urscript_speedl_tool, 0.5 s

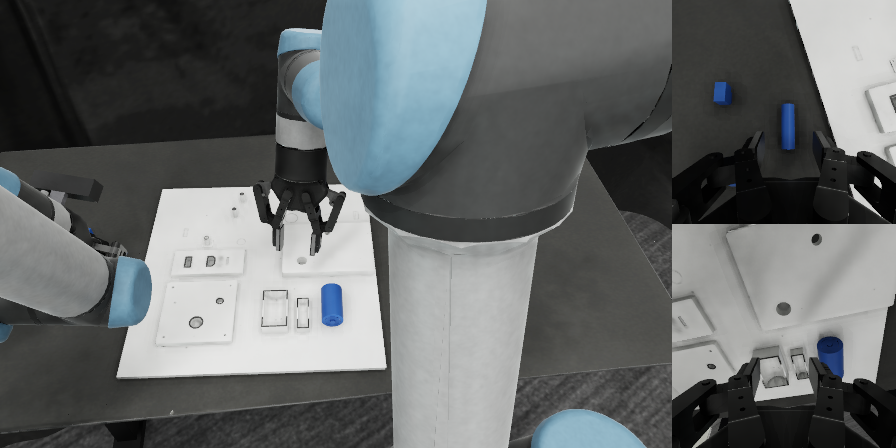R -58 632 546, -8 92 -39, 98 0 -19, 44. L -368 679 551, 9 91 41, 98 0 -21, 44. Camera 726, 0 74 68, 100 0 0

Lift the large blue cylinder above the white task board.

speedl(in_tool([-0.020, 0.031, 0.022, -0.05, -0.01, -0.12]), a=5) # right
rq_move(124) # right
speedl(in_tool([0.000, 0.000, 0.000, 0.00, 0.00, 0.00]), a=5) # left
rq_move(124) # left
